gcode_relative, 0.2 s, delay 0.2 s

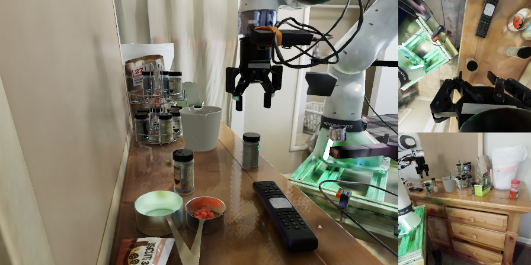R 352 -147 160, -1 0 -100, 84 -55 0, 75. Camera 946 125 291, -77 -57 -29, -59 81 -1

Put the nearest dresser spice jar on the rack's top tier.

G91 G1 X0.1 Y0.2 Z-0.8 A0.0 B0.0 C0.0 S75.5
